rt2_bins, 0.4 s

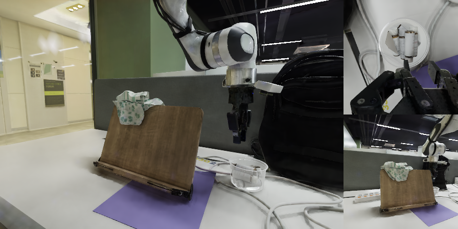R 663 -281 156, -2 -5 -100, -96 28 0, 38. Camera 85 -328 298, 88 45 -12, 46 -89 2

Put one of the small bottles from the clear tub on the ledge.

0 130 127 128 128 128 128 145
